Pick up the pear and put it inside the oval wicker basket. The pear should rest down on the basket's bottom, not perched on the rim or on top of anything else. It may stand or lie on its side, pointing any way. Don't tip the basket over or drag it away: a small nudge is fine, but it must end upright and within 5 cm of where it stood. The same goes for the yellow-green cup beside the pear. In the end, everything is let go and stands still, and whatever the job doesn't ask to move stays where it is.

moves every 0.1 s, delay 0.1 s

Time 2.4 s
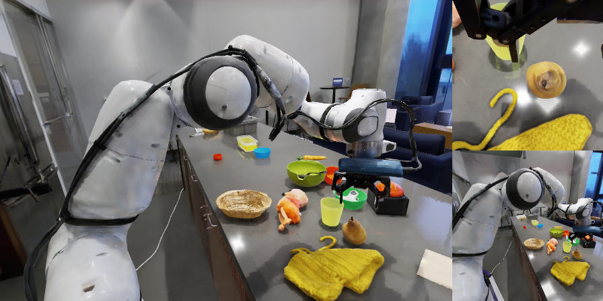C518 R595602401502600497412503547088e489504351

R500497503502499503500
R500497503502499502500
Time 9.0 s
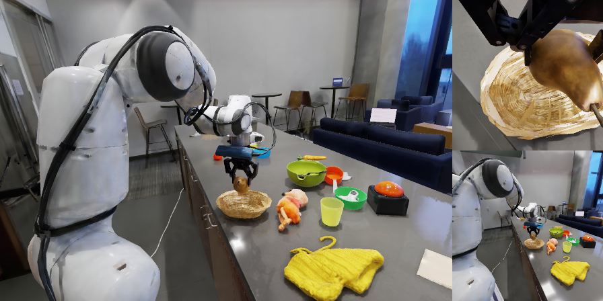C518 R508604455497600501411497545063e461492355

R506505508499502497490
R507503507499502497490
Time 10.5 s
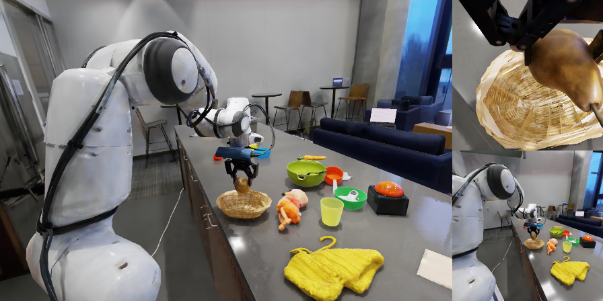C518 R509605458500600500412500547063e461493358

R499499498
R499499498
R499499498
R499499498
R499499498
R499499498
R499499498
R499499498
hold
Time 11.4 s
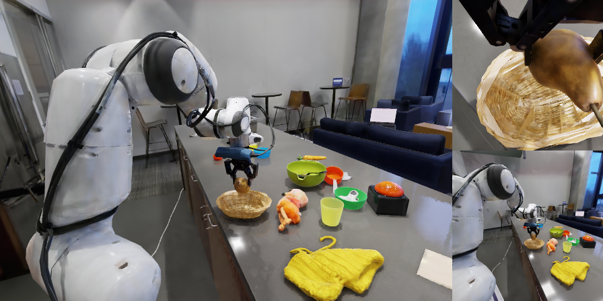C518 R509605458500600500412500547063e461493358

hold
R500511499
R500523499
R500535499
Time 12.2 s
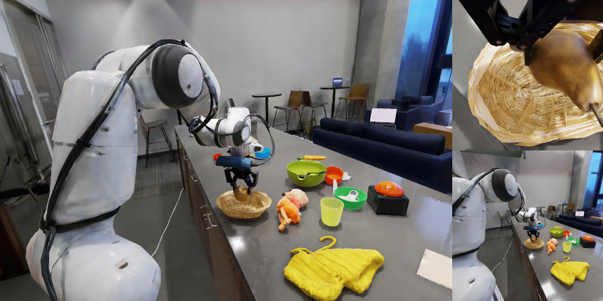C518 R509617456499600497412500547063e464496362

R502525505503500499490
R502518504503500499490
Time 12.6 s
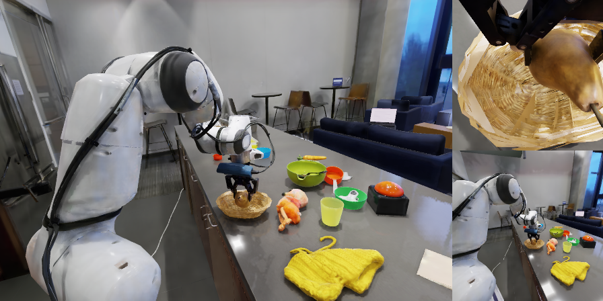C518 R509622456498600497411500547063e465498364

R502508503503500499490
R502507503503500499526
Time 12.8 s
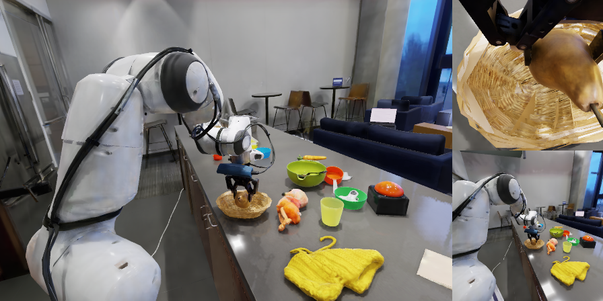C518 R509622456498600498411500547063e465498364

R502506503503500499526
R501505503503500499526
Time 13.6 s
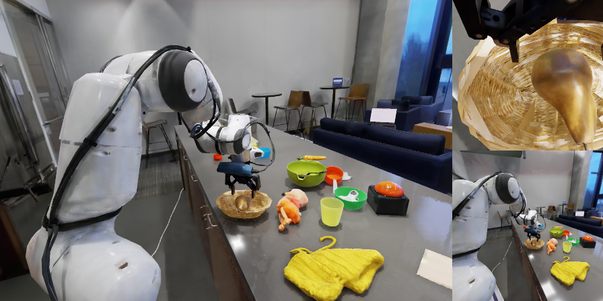C518 R510617458500600501412500547088e464496362

R497431496
R496442496
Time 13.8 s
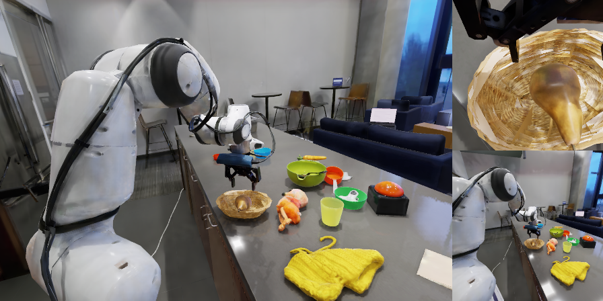C518 R511606458501600501412501547088e462494359

R495454496
R494473497
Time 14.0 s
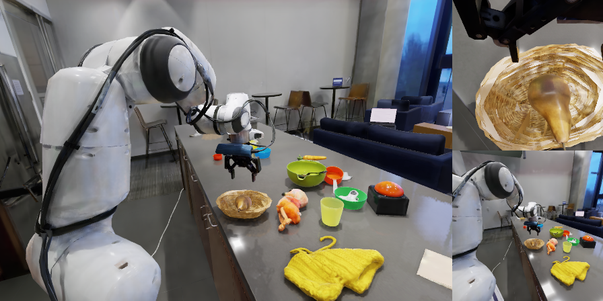C518 R511598458502600501412501547088e460492356

R494487498
R494495498499500503500
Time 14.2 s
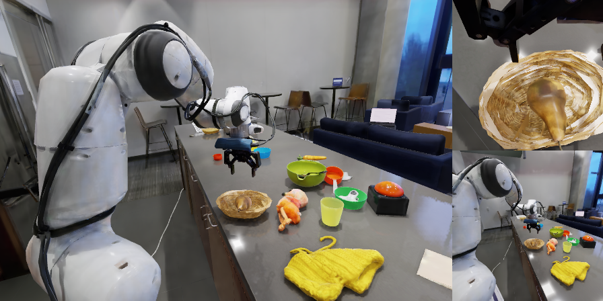C518 R511596458502600501412502547088e459491355

R494498499499500503500
R495497500
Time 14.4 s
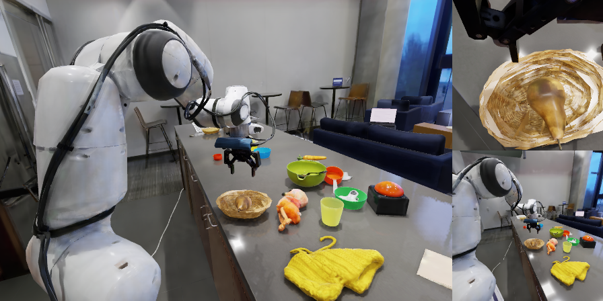C518 R510596457502600500412501547088e459491355

R496497502
R498498502
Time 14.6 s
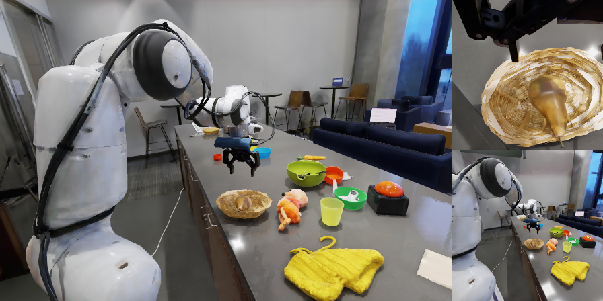C518 R510595457500600500412501547088e459491355

hold
hold
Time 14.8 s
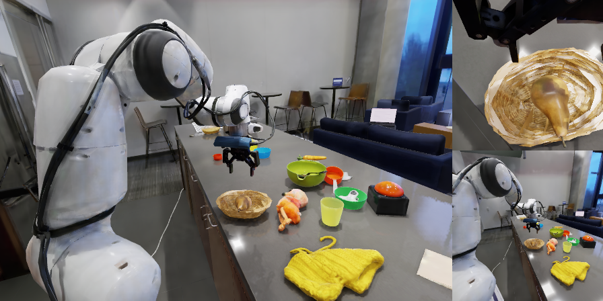C518 R509595457500600500412500547088e459491355

hold
hold
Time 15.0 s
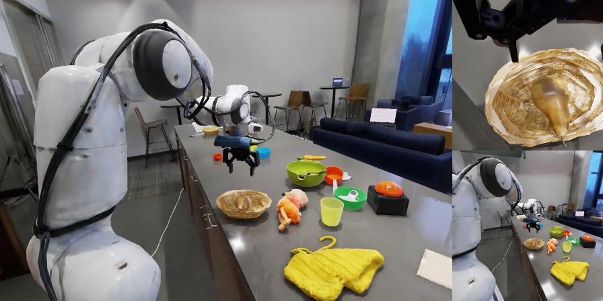C518 R509595457499600500412500547088e459491355

hold
hold
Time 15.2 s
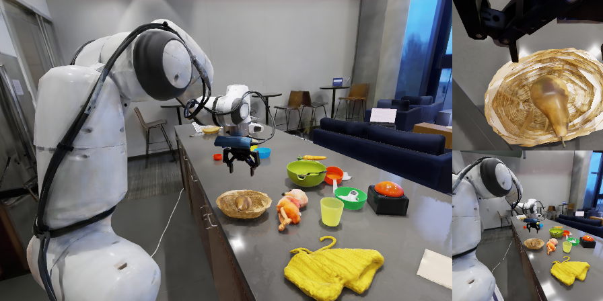C518 R509595457499600500412500547088e459491355

hold
hold
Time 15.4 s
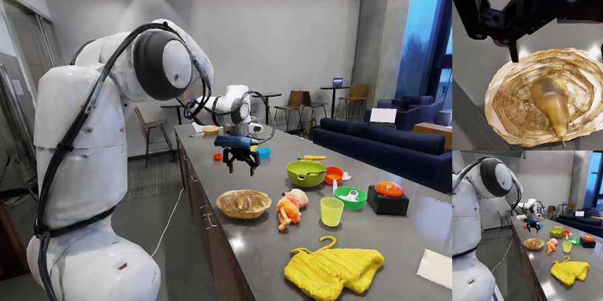C518 R509595457499600500412500547088e459491355

hold
hold
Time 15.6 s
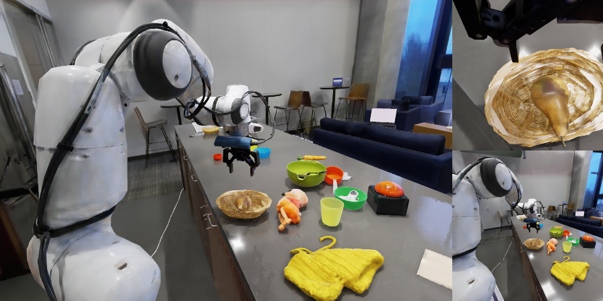C518 R509595457499600500412500547088e460491355

hold
hold
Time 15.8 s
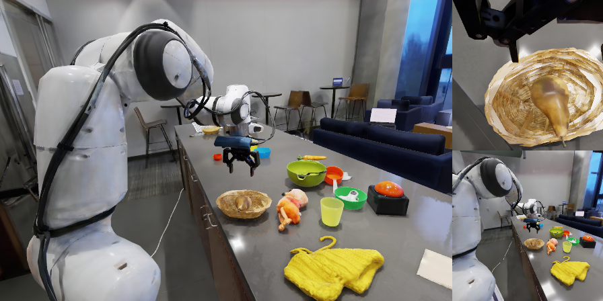C518 R509595457499600500412500547088e460491355

hold
hold
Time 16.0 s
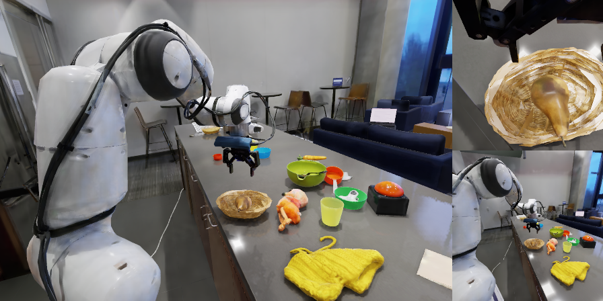C518 R509595457499600500412500547088e460491355

hold
hold
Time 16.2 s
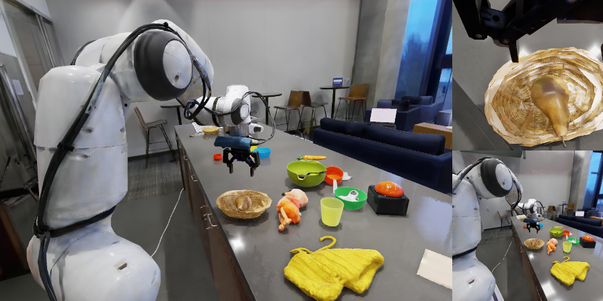C518 R509595457499600500412500547088e460491355

done
